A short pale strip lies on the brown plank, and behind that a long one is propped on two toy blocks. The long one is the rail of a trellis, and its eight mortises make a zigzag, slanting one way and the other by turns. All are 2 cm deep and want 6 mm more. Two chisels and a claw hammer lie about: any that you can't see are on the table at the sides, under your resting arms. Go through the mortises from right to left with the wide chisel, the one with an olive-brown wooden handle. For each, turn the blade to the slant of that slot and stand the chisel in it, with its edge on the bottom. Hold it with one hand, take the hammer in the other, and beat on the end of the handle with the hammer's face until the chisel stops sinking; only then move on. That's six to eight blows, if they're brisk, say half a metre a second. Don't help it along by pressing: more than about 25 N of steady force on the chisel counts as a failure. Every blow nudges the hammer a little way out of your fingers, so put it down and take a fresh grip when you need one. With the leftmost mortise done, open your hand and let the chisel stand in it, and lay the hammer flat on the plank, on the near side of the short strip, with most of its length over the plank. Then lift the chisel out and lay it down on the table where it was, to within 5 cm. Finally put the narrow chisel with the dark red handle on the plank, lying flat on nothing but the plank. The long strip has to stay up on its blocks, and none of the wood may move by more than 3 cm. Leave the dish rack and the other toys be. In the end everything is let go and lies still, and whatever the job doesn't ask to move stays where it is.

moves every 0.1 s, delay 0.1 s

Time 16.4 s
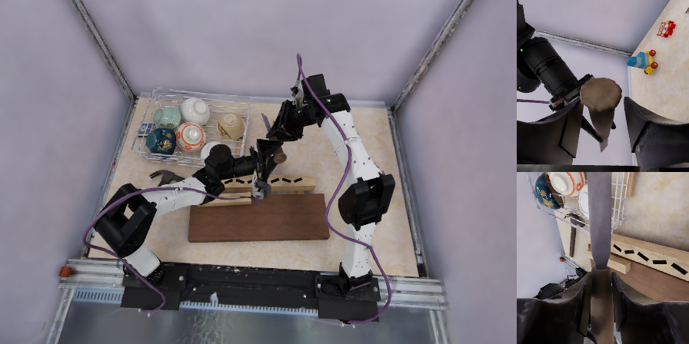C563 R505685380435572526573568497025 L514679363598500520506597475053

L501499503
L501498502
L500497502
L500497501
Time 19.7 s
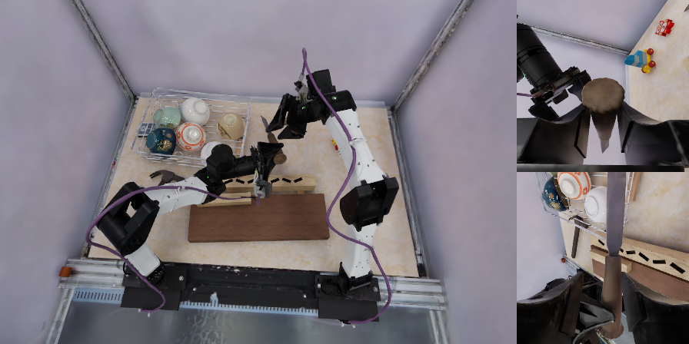C563 R510675382434568532572569502049 L515681364598501521505596472031

R579492494514495497517 L499493499
R578513486519492495513 L499492499
R571511486529489496500 L500493499
R551505486539487497500 L501494500500499498490
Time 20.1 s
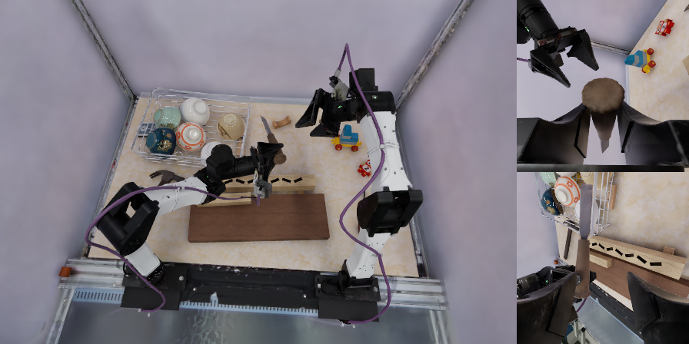C563 R533675380436566539574567507066 L515681364598500521505596473031

R535503487544486498500 L502495501498498498490
R522506487545486498500 L506495505491493494490
R516506489546487498500 L511492508485489489490
R515507491546487498500 L516489511478484484490
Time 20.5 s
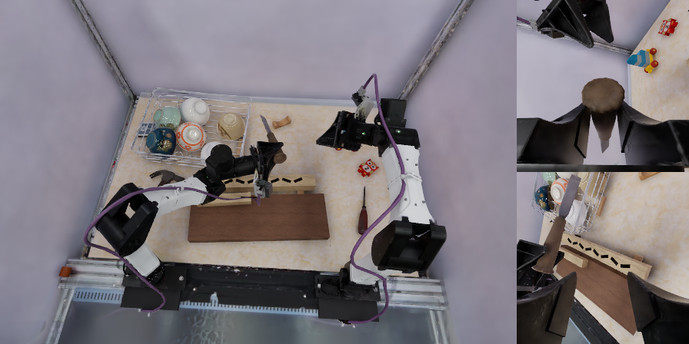C563 R546679370433549556573556539066 L515679364597499525509595470031

R517507491546489498500 L518487514473480479490
R517505490547489497500 L518486518470477476490
R516505488547489497500 L517486522469475474490
R516503487546489497500 L516491522468474473490
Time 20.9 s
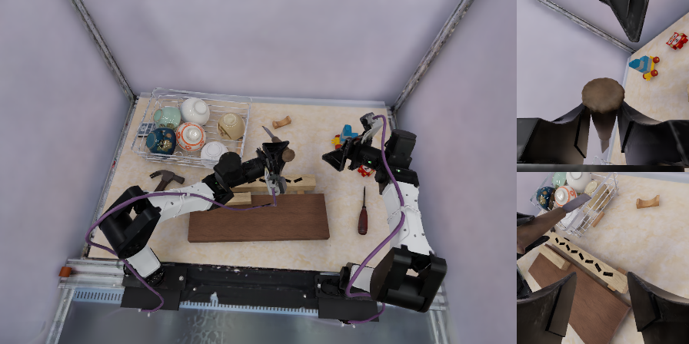C563 R552684364430526566571535561066 L521674364591490541530583454031

R516502486545489497500 L514495521467474472490
R512498489537491496500 L513497518467474471490
R508495491529492497500 L513498516467475471490
R503491496519494497500 L513500513468475470490
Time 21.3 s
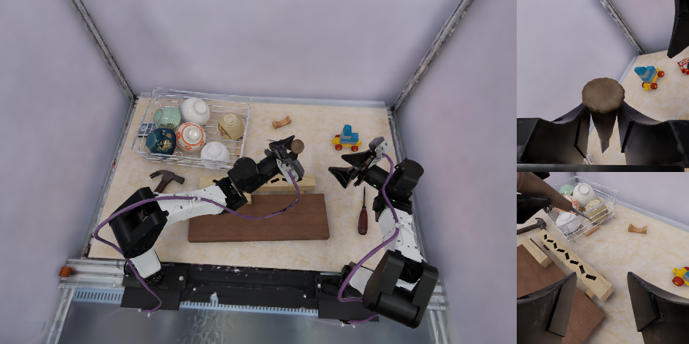C563 R556686359426504567567508574066 L525668366575483564559559445031

R501495499511496499500 L512504511468476470490
R501502501 L512509508468476470490
R502508503 L513512505468477471490
R503512503495501502500 L511519504471479474490
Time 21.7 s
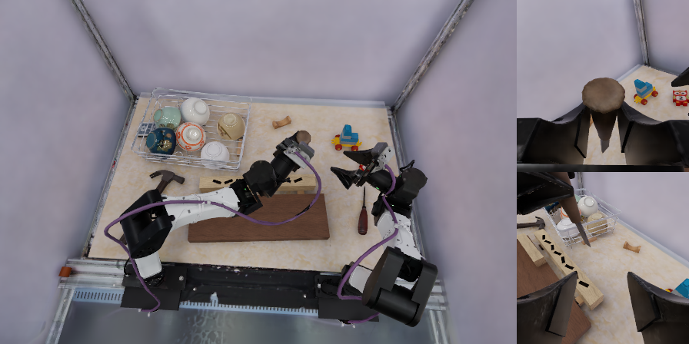C563 R555681358422497563563493578066 L529662366555482582583525450031

R504514504493502503500 L510526503474481476490
R503514504493502503500 L507541503480486484490
R503511502494502502500 L507553505485490490490
R502507501496502502500 L507552504489495496490
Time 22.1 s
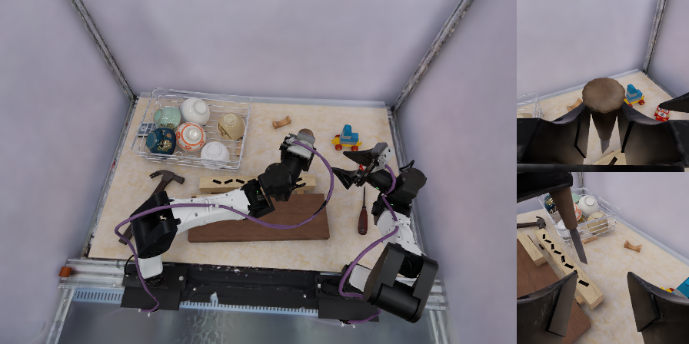C563 R556684359422498563563497578066 L530664366539488591592501461031

R501503501497501501500 L508548503492497498490
L508538502494499498490
L508529501495500498490
R501498502 L509525500495500498490
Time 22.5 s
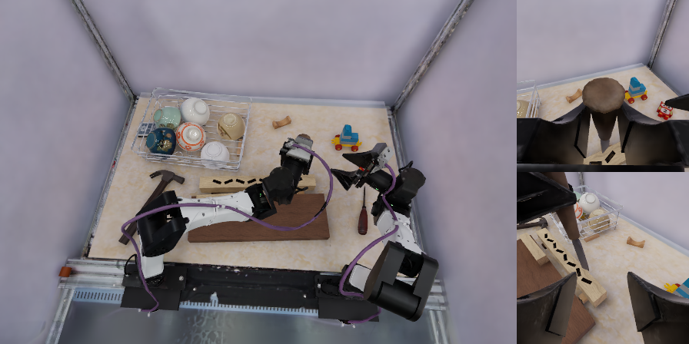C563 R556686358422499563563501578066 L529670367536490593593499463031

R501497502 L509524500495501499490
R501496502 L509524500495501499490
R501496502 L509524500496501500490
R500496501 L508523500496501500490
